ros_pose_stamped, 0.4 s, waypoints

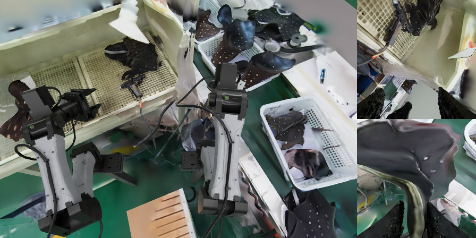R 147 -281 286, 41 -25 -88, -54 -84 -1, 27. L 199 185 284, 74 -43 -52, 60 8 79, 60. Camera -174 -110 880, 42 -1 -91, -4 -100 0
right_pose: {position: {x: 0.1468, y: -0.2811, z: 0.2860}, orientation: {x: 0.929, y: -0.274, z: 0.241, w: 0.063}}
right_gripper: {position: 0.0269}
left_pose: {position: {x: 0.1990, y: 0.1852, z: 0.2835}, orientation: {x: 0.659, y: 0.569, z: 0.158, w: 0.466}}
left_gripper: {position: 0.0600}

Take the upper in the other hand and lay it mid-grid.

right_pose: {position: {x: 0.1554, y: -0.1418, z: 0.2757}, orientation: {x: 0.958, y: -0.034, z: 0.284, w: -0.007}}
right_gripper: {position: 0.0000}
left_pose: {position: {x: 0.1990, y: 0.1852, z: 0.2837}, orientation: {x: 0.659, y: 0.568, z: 0.159, w: 0.466}}
left_gripper: {position: 0.0598}
